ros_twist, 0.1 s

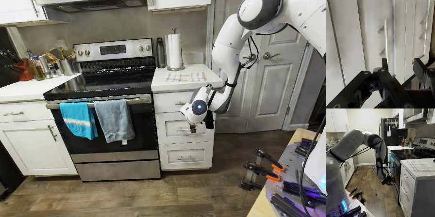R 615 -86 -233, 50 -49 -72, -48 53 -70, 43. Camera 68 607 326, 69 -58 -44, -67 -74 -7

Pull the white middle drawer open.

twist: {linear: {x: 0.121, y: -0.094, z: -0.166}, angular: {x: -0.11, y: -0.04, z: 0.08}}
gripper: {position: 0.044}
